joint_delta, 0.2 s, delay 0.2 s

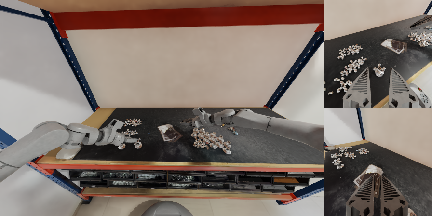R joints 6 -69 -76 -101 64 -18 18, 648 -126 152, 53 63 -57, 76 -64 0, 22. L joints 78 66 -24 -132 -69 58 -1, 489 261 146, 58 -33 -74, -50 -87 0, 75. Base. Camera 59 26 665, 85 3 -53, 2 -100 -2

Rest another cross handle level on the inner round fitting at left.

done
